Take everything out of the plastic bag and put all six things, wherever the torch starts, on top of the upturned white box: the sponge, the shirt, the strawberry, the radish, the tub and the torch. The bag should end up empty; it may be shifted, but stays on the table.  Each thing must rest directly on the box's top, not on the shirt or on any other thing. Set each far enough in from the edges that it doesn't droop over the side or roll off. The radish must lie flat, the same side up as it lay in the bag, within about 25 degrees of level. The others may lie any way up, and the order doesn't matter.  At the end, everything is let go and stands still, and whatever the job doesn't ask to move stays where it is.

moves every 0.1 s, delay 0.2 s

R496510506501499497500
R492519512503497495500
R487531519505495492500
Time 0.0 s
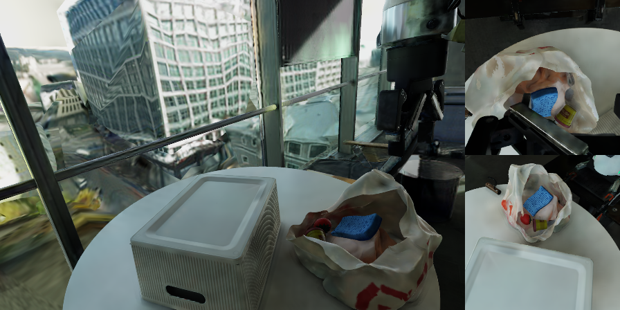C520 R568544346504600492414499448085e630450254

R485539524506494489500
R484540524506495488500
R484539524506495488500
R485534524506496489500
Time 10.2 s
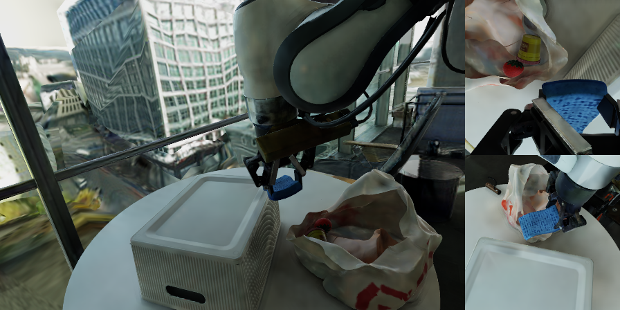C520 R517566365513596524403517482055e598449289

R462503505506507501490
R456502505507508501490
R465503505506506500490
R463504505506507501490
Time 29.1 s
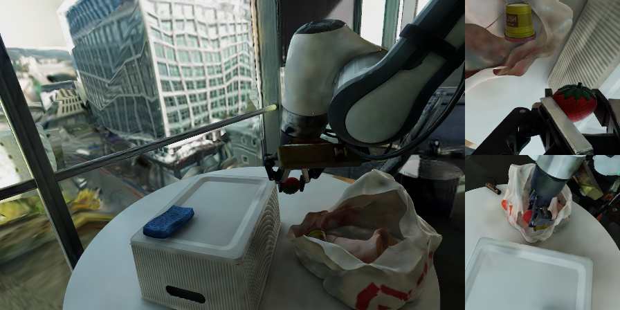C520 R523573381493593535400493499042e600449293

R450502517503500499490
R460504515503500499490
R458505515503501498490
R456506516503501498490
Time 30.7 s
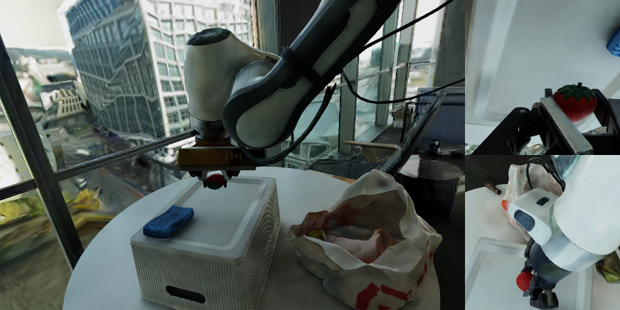C520 R478569388489590542401489497042e579462308

R451515520506501499490
R460515518505501499490
R466523517505502499490
R474528517505502498490
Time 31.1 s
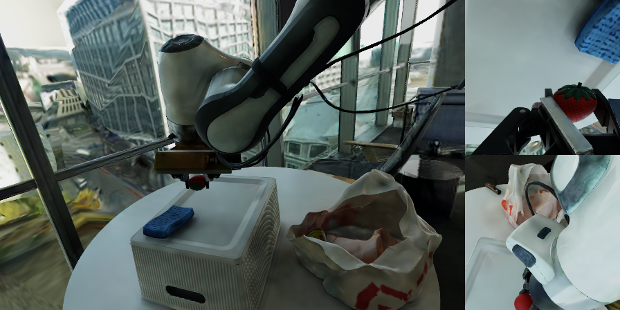C520 R467570390488590543401489497042e573468311

R477531516506502498490
R480530515506501498490
R484524513505501498490
R488522512505501498490
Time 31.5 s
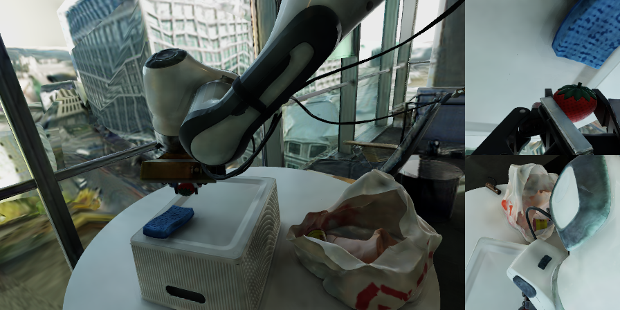C520 R460575391488589544401488497042e568474313

R492520512505501498490
R494520511505501498490
R495521510504501499490
R495521509504501499490
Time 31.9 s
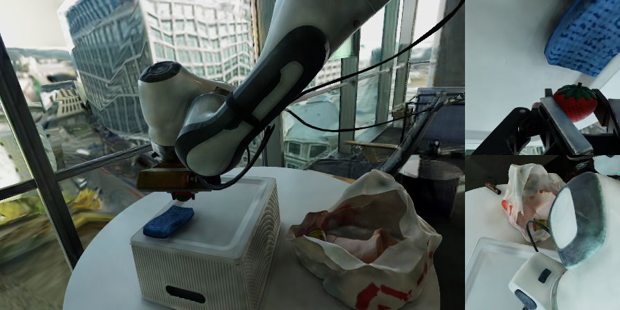C520 R458578392488589545401488497042e565477315

R495521509504501499490
R494519508505500499490
R493517508505500499514
R493514508504500500514
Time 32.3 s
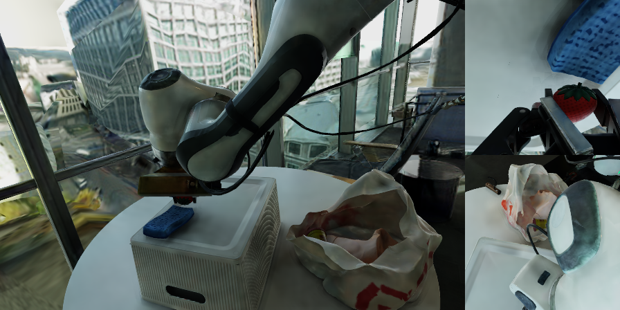C520 R458581392490589545401489498042e564479315

R493512508504500500514
R494511509504500500508
R494512508504500500500
R494512507503500500500
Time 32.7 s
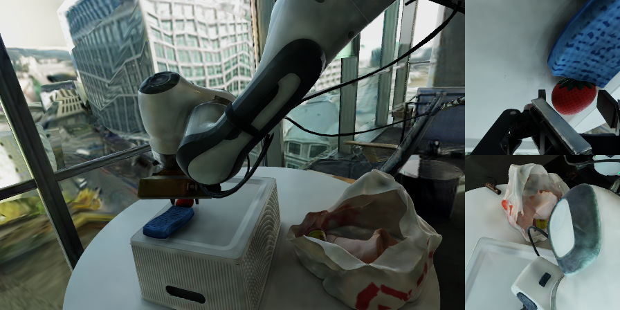C520 R458582393490588546401489498056e563480315

R495509504
R497504503
R499499502
R501497501
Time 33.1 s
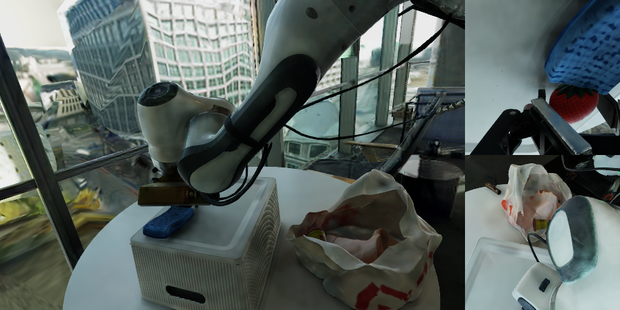C520 R456585394490587548401490498056e561482315

R502497500
R502498499
R503499498
R503499498
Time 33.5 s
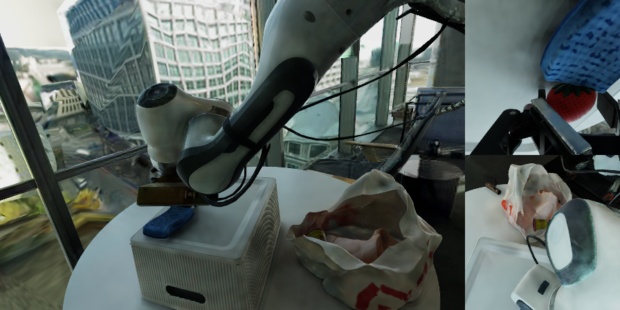C520 R456585395490587548401489498056e561483315

R503499498
R503499498
R503499498
R503499498
R503499498
R503499498
R503499498
R503499498
R502500499
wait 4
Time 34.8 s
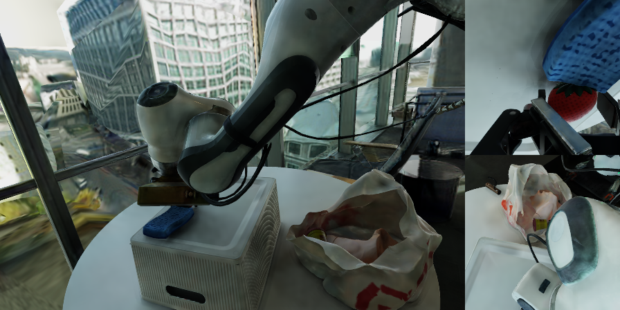C520 R456585394490587548401490498056e561482315

hold
R502487493
R503474486
R514467479499504501500
R525465473497508502500
R539477474494515503500
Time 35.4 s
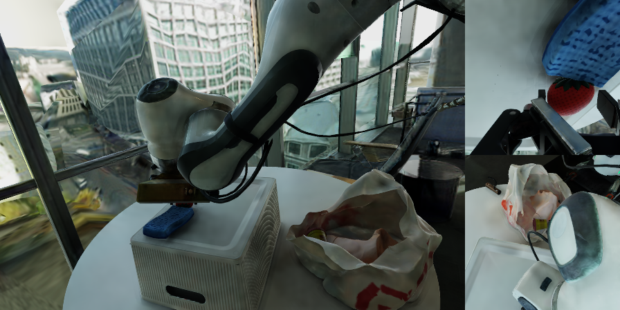C520 R456582394489587549401489498056e562480314

R548489476491520504500
R553498479489523505500
R555502483489525506500
R555503485489526507500
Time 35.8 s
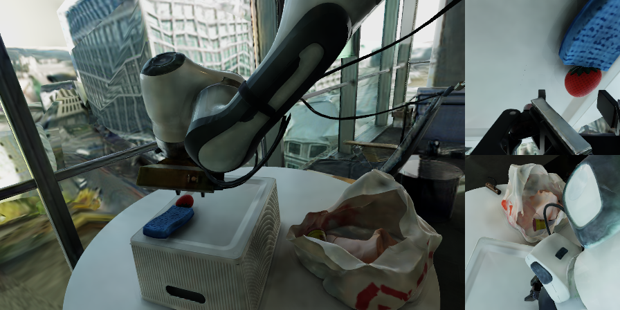C520 R465574388492588547402485512056e569471310

R553503484489526507500
R551502484489526508505
R549502484490526509505
R533500488493518507500
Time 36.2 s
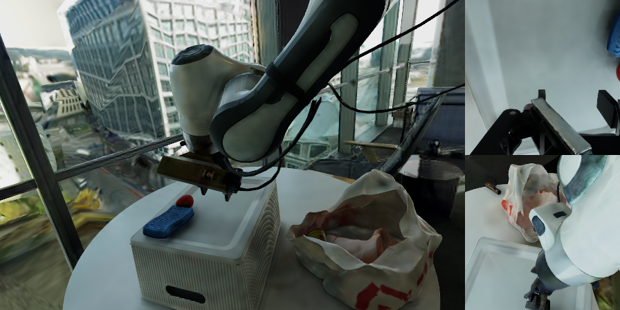C520 R482576385498592539409482538056e576464307

R531500488493518508507
R532502488492520508507
R523501490494515507506
R527501491494517508500
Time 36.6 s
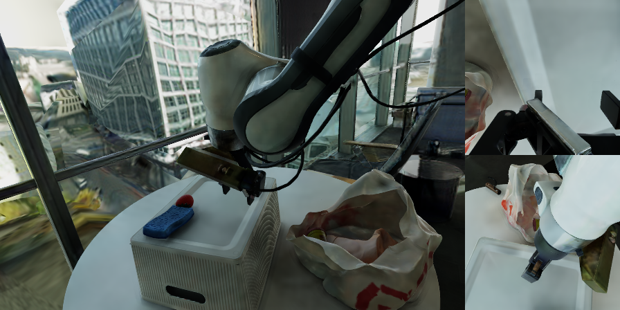C520 R495577382501595532420482558065e582459304

R530502491493519509500
R522501493494515508500
R526502493494517508500
R529503492493520509500
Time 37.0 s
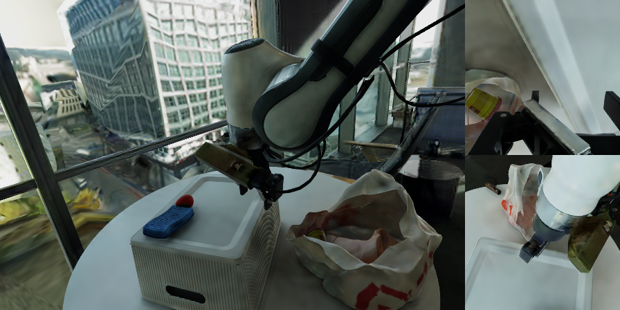C520 R505579379501597525433482572068e587456302

R520501493495515507500
R524503493494517508500
R527504493494520509500
R533507492492523509500
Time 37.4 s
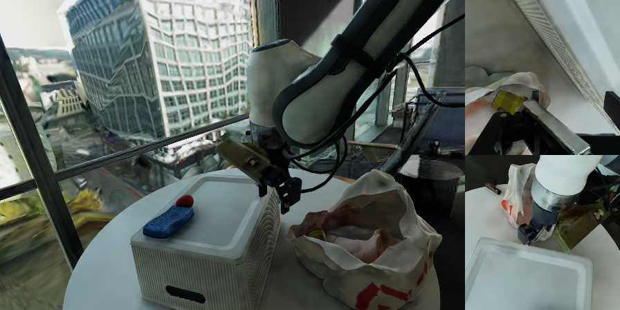C520 R515582377501598519447484583068e591454300

R536508493492524509500
R524503496495518508500
R520502496496516508500
R517501496496515507500
